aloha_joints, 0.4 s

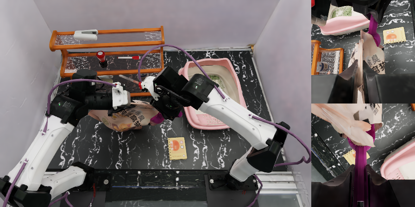R joints 54 91 99 -70 -3 -6, 201 -24 245, 26 40 -88, 87 -49 3, 20. L joints -23 62 69 -44 50 50, 212 97 292, 19 -90 -39, -94 -5 -32, 6. Camera -166 10 934, 51 1 -86, 0 -100 -1
[-0.396, 1.074, 1.200, -0.768, 0.868, 0.870, 0.07, 0.938, 1.588, 1.732, -1.226, -0.051, -0.099, 0.23]

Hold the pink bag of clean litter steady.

[-0.400, 1.078, 1.197, -0.807, 0.857, 0.856, 0.00, 0.973, 1.615, 1.736, -1.232, 0.032, -0.052, 0.00]
